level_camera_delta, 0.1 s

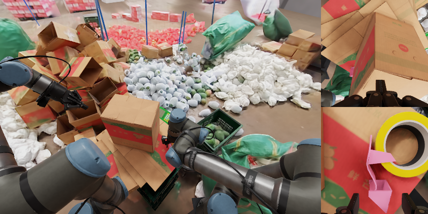R 83 804 405, 1 100 0, 99 -1 -15, 62. L -384 519 477, 57 82 8, -14 0 99, 0. Camera 1645, 1 73 68, 100 -1 0

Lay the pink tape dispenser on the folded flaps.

R500501500500500500500 L500500500500500500500
